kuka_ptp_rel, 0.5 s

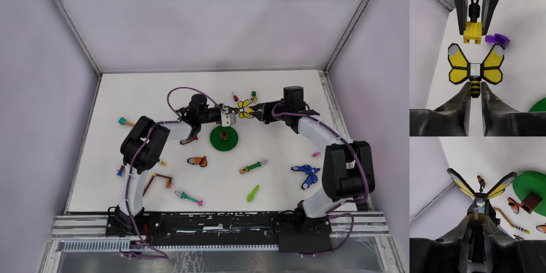R joints 7 93 58 -10 -21 93, 411 -155 150, 61 46 -65, -71 -4 -70, 17. L joints -34 125 73 40 42 49, 430 -89 118, 23 -96 -15, -77 -8 -64, 12. Camera -150 17 968, 48 2 -88, -1 -100 -3

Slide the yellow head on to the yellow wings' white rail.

R: PTP_REL {A1 0.52, A2 0.19, A3 0.17, A4 0.10, A5 0.30, A6 0.44}
R: GRIP(0.0)
L: PTP_REL {A1 0.40, A2 0.23, A3 -0.08, A4 0.77, A5 0.92, A6 0.68}
L: GRIP(0.0)
